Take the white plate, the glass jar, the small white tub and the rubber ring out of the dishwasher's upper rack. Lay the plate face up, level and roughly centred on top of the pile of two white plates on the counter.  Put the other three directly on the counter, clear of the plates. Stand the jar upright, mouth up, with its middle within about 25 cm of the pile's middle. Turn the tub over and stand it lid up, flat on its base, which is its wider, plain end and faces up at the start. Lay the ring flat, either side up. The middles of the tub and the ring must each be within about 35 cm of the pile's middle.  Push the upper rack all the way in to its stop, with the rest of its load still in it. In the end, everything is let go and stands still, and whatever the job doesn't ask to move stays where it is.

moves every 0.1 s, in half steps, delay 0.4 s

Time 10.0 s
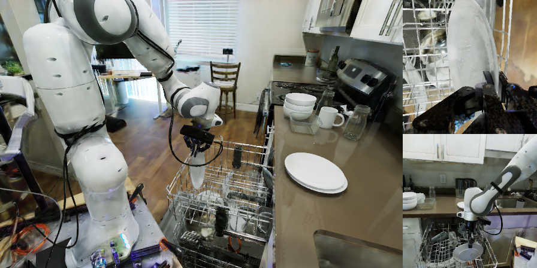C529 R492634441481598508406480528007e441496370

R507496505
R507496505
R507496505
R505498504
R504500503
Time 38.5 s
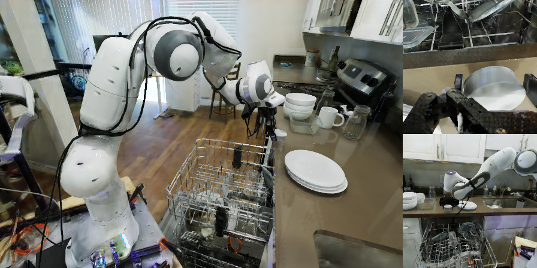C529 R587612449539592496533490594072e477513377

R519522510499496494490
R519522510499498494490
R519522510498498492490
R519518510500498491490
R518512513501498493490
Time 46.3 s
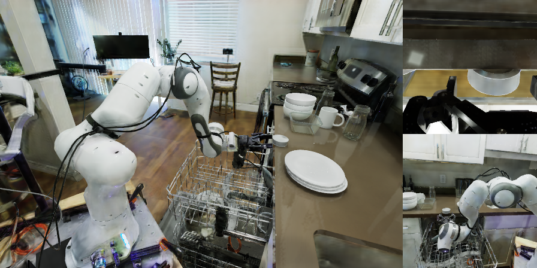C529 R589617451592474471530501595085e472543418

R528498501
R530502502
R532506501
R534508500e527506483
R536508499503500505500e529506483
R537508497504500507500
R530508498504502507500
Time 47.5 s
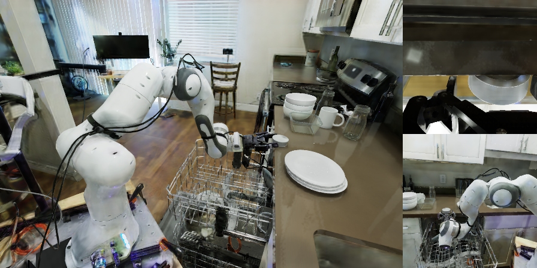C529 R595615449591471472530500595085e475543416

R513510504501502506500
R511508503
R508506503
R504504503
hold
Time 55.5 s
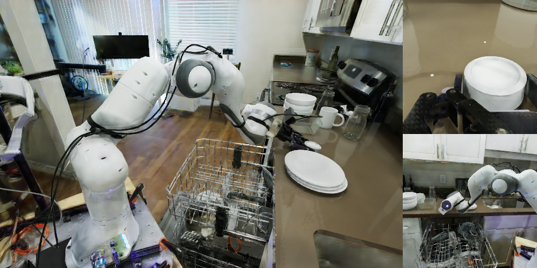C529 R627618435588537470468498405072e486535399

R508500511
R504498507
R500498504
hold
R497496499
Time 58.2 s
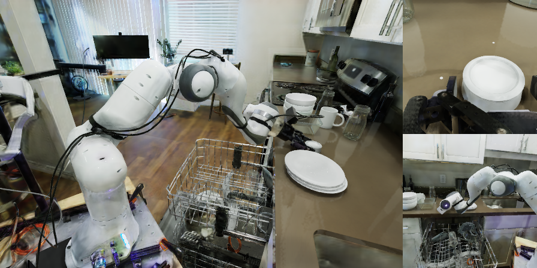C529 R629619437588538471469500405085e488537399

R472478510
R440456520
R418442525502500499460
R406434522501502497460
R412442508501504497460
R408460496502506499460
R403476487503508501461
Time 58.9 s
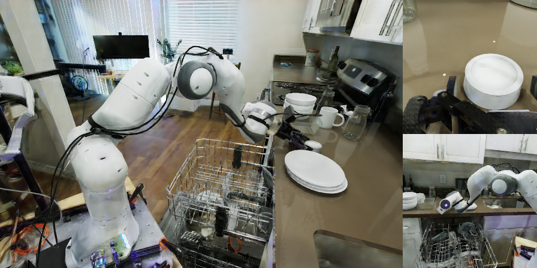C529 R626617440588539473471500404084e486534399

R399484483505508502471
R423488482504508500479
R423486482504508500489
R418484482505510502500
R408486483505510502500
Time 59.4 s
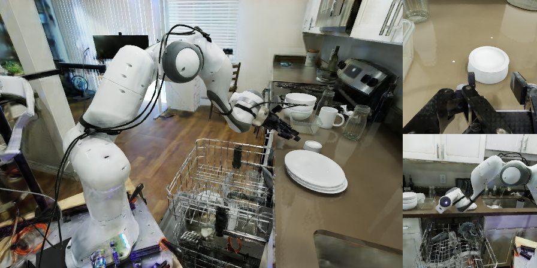C529 R610609444588541475472501404040e476522397

R426486484504510500500
R421486482504510500500
R418488482507510501500
R408490480508512503500
R429488481505510502500
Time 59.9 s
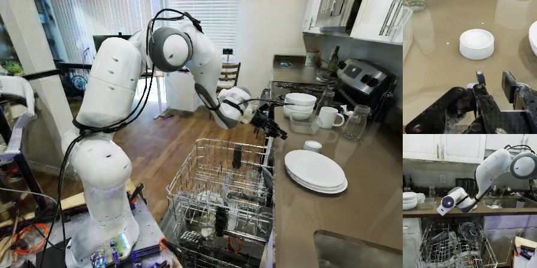C529 R595608444586545475471502404024e469514393

R428496474507512501500
R426506466512512501500
R418516459514514502500
R440510466510512502500
R447520460512512501500
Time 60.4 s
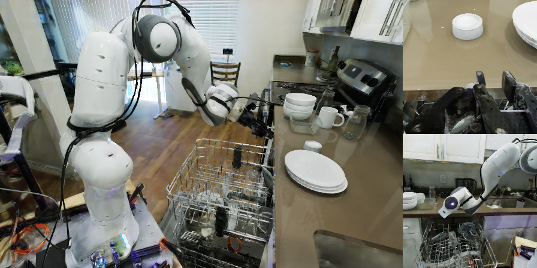C529 R581608444584548476470505405024e461508389

R454530452516512501500
R452546446519514501500
R467534458515510499500
R478538457517508498500
R488544455520508499500
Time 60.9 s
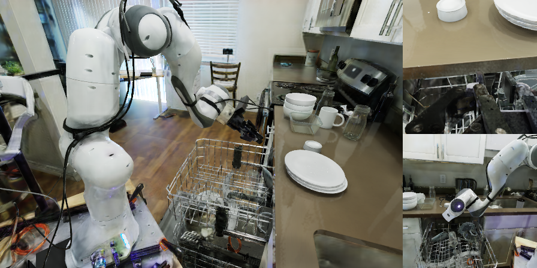C529 R568612439582553476466510406024e456504384

R489556445522508500500
R498542454518508500500
R500544453518508500500
R500550453518508500500
R497560447521508501500
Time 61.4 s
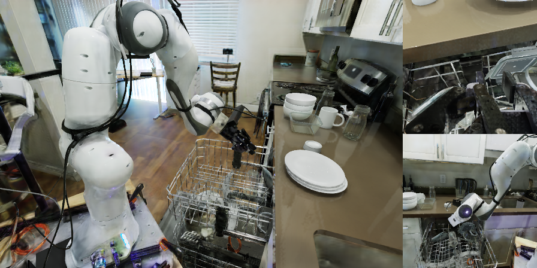C529 R560622431579556477461517409024e455503382

R503548458516508501500
R506554456516508501500
R508560455518508500500
R509572448521508501500
R517580442518510500500
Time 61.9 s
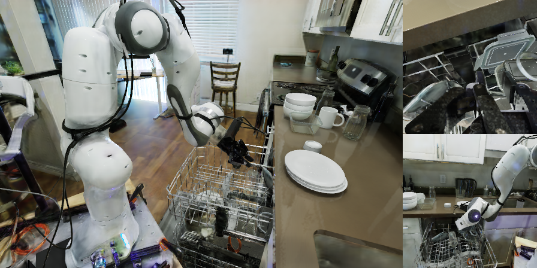C529 R556632422578560480458525413024e457503381

R527584439516510501500
R535578446513508500500
R547578448511506499500
R557572454508504498500
R564566462506504499500
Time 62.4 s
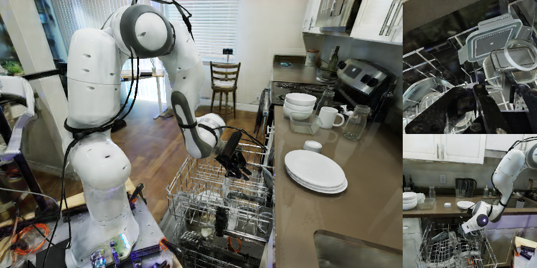C529 R553644412576563483455533417024e461505382

R560550478
R559544483
R554538488
R554536488
R552534487
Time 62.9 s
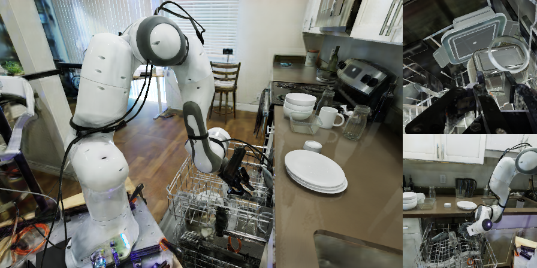C529 R556656402575564484453536420024e469510385

R548530488
R546526489
R543524491
R543524491
R543524491
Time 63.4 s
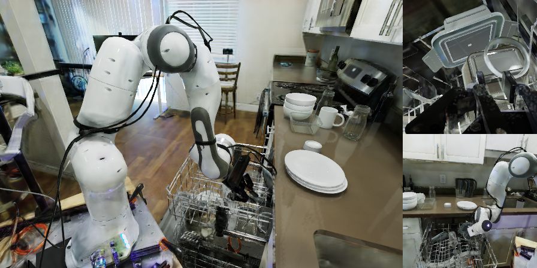C529 R560661399575564484452536420024e474514387

R541520492
R537516494
R535512498
R533508499
R531508499
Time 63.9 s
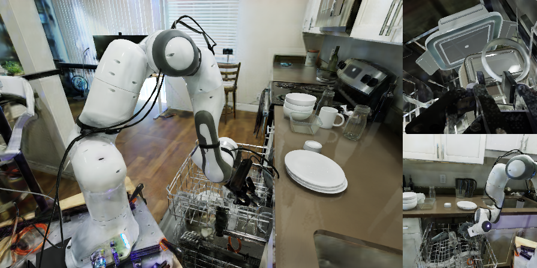C529 R562664397575564484452536420024e476516388

R531508499
R529508499
R520508499
R510506502
R503502501
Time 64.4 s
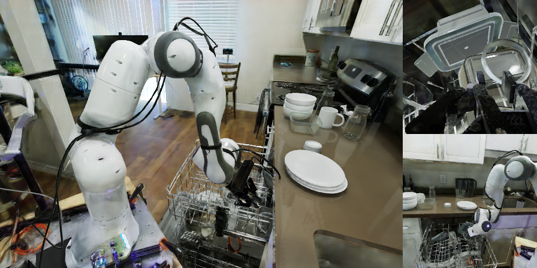C529 R563665397575564484452536420024e477517388

R499500503
R496496502
R496496502
R496496502
R496496502
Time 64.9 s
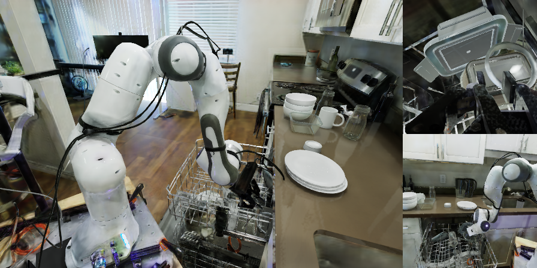C529 R567666396575564484452537421024e480520389

R496496502
R496496502
R496496502
R496496502
R520510494496496500500
R536524488494494501500
R545530486491494500500
R550540483492494502500
R548546484492496502500
R545546486493496504500
R540542486493496504500
R531532491495496503500
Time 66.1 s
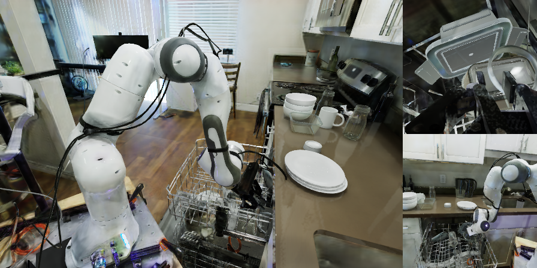C529 R570667396576563485454536419024e481521389

R527528491495498503500
R523526492
R523526492
R523528492
R525530492
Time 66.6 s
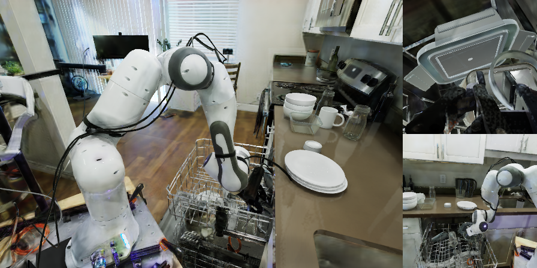C529 R575672394576563485455534417024e485526390

R520528492
R518524491
R514518493
R511514494
R510512493
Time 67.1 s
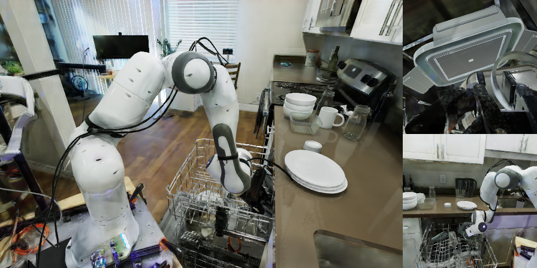C529 R578674394576563485455534417024e487529391

R510512493
R508512494
R506510495
R504506498
hold
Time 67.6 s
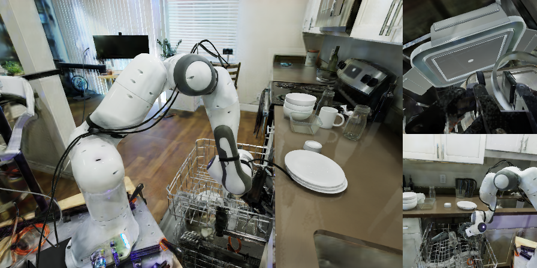C529 R579675394576563484455534417024e488530391

hold
R499498503
R498498501
R496498502
R496498502
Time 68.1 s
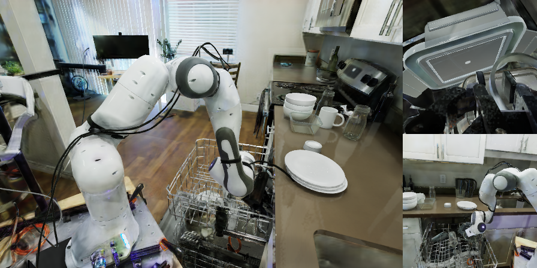C529 R580677393576563484455532417024e489532391

R496498502
R496498502
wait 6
R499496498500500500476
R499496498500500500476
R499496498500500500479
R499496498500500500489
R499496498500500500493
R499496498500500500493
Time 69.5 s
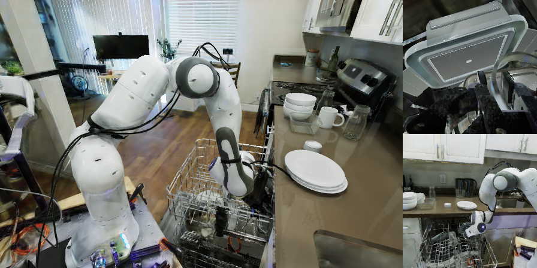C529 R580677393576563484455532416016e489532391

R499496498500500500493
hold
hold
hold
hold
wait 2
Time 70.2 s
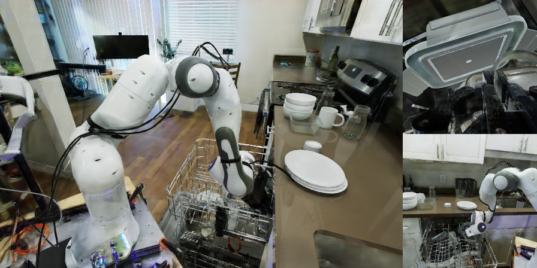C529 R580677393576563484455532417008e489531391

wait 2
R494482510
R488460520
R459432535
R430410548
R407396555
R392388556
R418416534
R449444511
R477470491498504496493
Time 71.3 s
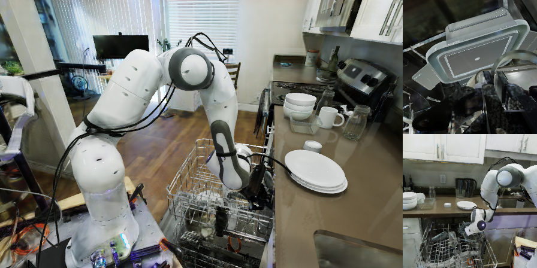C529 R577671397575564485456532416008e485526390

R496488484497506495493
R502496487497506495493
R504496495497504495493
R502498504
R503498505
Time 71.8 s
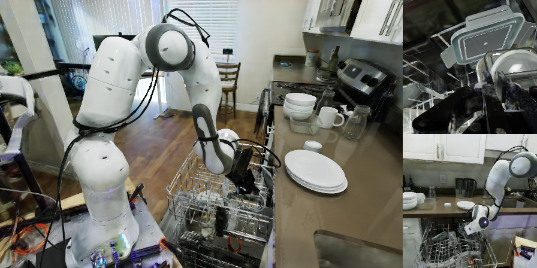C529 R563657405575565487456533416008e472514388

R502500504
hold
R504502498
R502504499
hold
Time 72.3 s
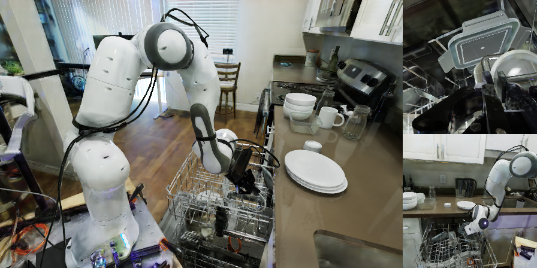C529 R563656404576563484455533417008e471513388

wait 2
R470470498495500503493
R439436496488500504493
R410400492485500506493
R393370490484500504493
R397352475486500503493
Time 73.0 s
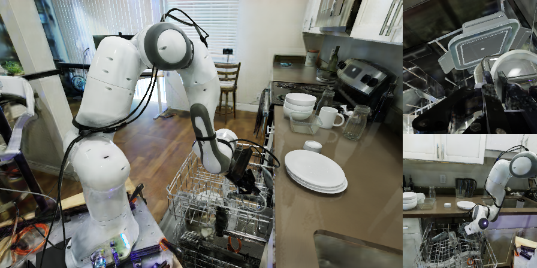C529 R563656403576563484455532417008e470512388

R423382473490498503493
R432380461490498503493
R449376445490500503493
R458360436488500504493
R466348430490500503493
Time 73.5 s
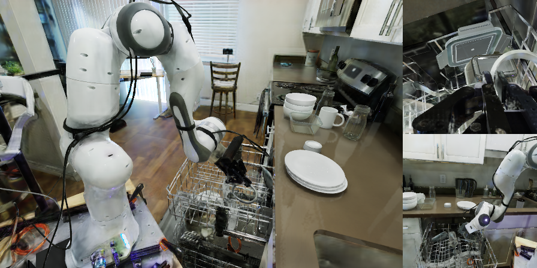C529 R551642403574563476453522414008e458503379

R472342424490498503493
R500356414490498503493
R525372406490498503493
R550416413492498502493
R566454427494500501493
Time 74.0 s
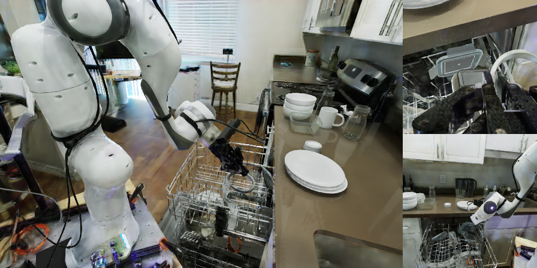C529 R544620395571563470452513413008e441495359

R579482443495500503493
R568494471
R581502478
R591508480497494499493
R605512472497494499493
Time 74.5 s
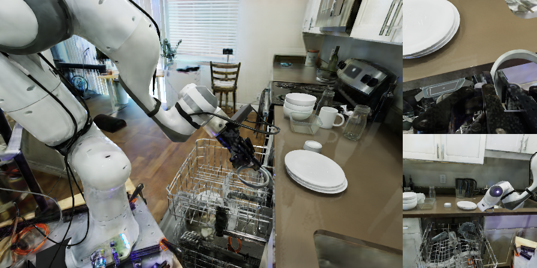C529 R550603379570563465450506413008e429496343

R587510477
R590516478
R591520480497494499493
R592522477
R573518485
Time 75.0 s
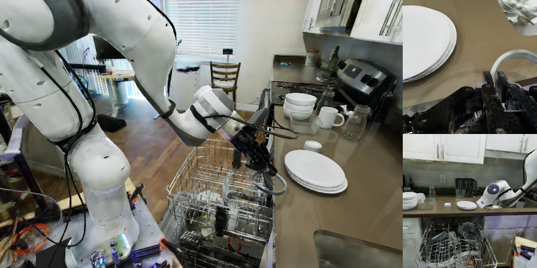C529 R561603372569562463450504414008e435495348

R559528492
R547532500
R539536502
R535530502
R530526502505498497493
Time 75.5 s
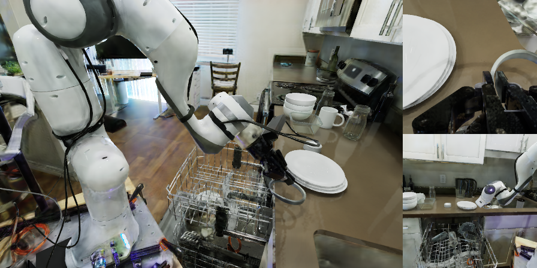C529 R573607367568562461451500413008e445496356

R527522504505498497493
R523520506505496497493
R523520506505496497493
R521520505505496497493
R521520505507498496493
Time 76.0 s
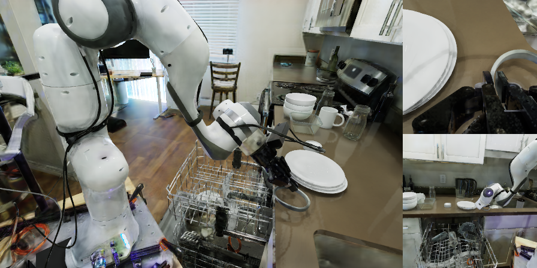C529 R576612366568562461451499413008e452497361

R521516505508498498493
R519510506508496498493
R519504506508496498493
R516502505505496497493
R516500505505498497493
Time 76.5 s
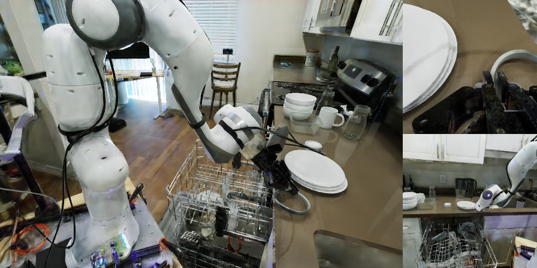C529 R577616366569561460451499413008e454498363

R514500506505498497493
R513500504506498499493
R508502503
R505502502
hold
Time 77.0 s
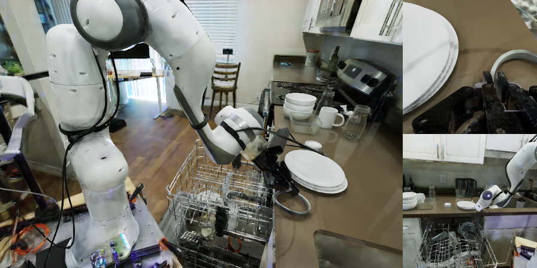C529 R578617366569561461451500413008e456499364

hold
hold
hold
hold
hold
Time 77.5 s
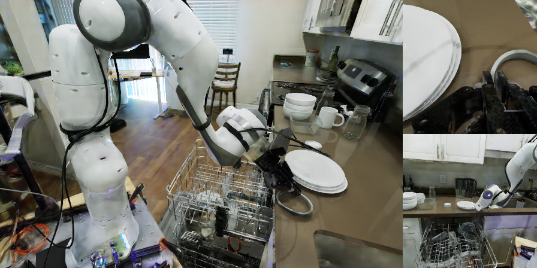C529 R580617366569562463452502413008e457499365

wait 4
R499498498500500500517
R499498498500500500517
R497498499500500500516
R499498498500500500507
hold
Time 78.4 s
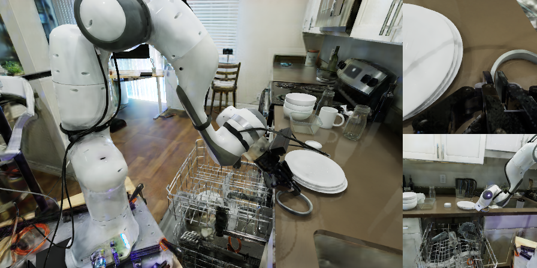C529 R580617366569562464452502412008e457499365

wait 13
R480466506
R465430511
R441426526497496499500
R422432536495494498500
R408452544495492498500
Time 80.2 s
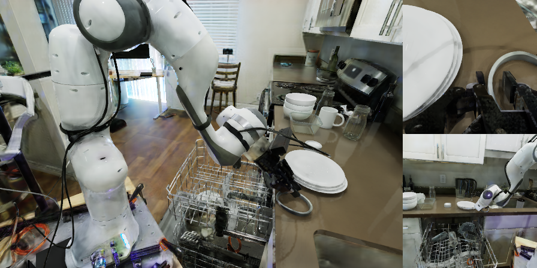C529 R580617366570562464452503412025e456499364

R401472549493492499500
R401484552492492497500
R403492553490490498500
R425496537493494499500
R431502540492494497500
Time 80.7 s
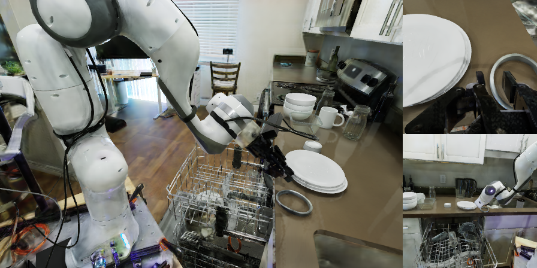C529 R572605373573560467457503410025e445496356

R434506546492492497500
R428510557491490496500
R443510543494494497500
R450520546495494496540
R457530552495494496540
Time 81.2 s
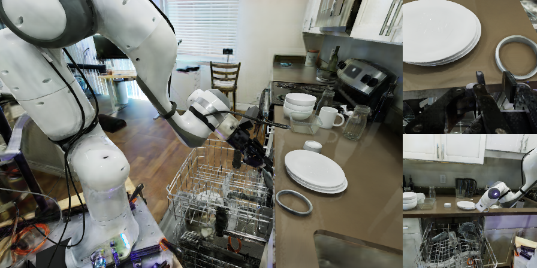C529 R559604383576558471464501407025e435495350

R457540565495490494540
R469534552495494494540
R480548553495494494540
R489558557493492495531
R494570566492490493522
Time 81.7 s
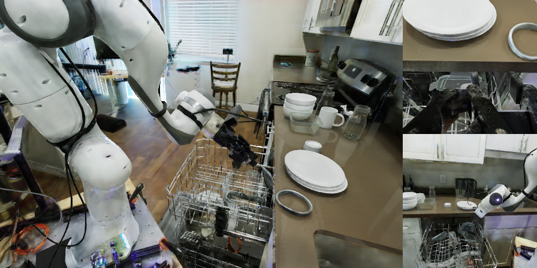C529 R550606394579555475471498404041e433495350

R499558555495494494513
R505560561494494492505
R509564565494492492500
R509570574494490492500
R509560561494494492500
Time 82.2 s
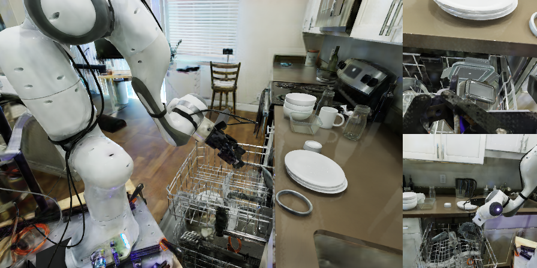C529 R544614404582553480479496402083e437495357

R513564563494494492500
R513568568494492492500
R514576574494488492500
R513564559494492492500
R519570558494492492500
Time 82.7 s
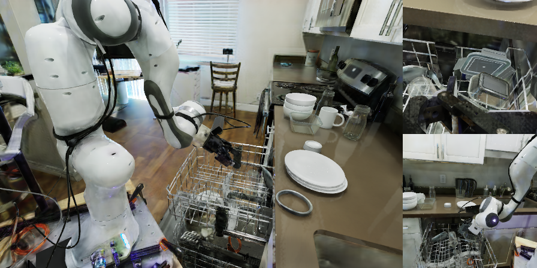C529 R543623414585551484485494401085e445497369

R522574560494490489500
R527582565494488489500
R522570552495492491500
R525576552495492491500
R530578554495490491500
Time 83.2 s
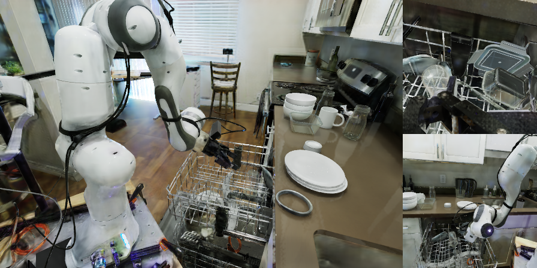C529 R544633424587549488492490401085e451502382

R534582557494488489500
R529572548495490491500
R528568544495492491500e539564563
R523560540495492491500
R521554536498492492500
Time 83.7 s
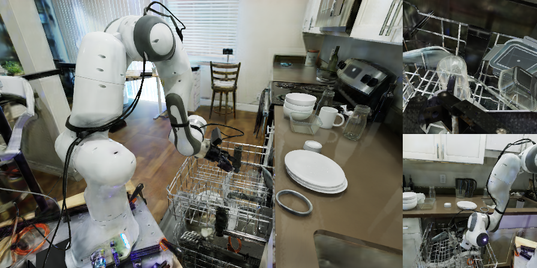C529 R546643432588546493498488401085e457509393

R521550527499494494500
R520544521499496494500
R518538518499498494500
R515534517
R515532515500498496500
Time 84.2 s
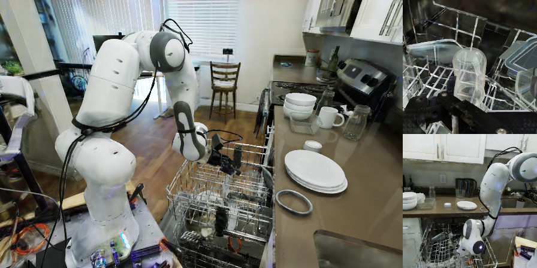C529 R550654440590544498505485401085e463518403

R515530515
R514530513500498496500
R512526510
R510522506
R507518505
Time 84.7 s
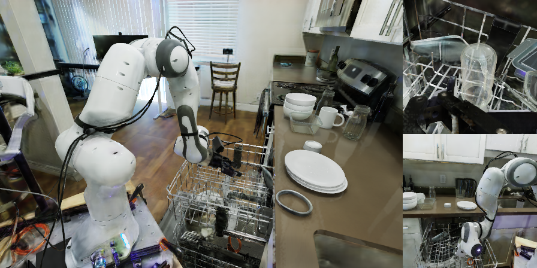C529 R552658442590543500507484402085e465522406

R506516503
R505514502
R503510501
R503504501
hold
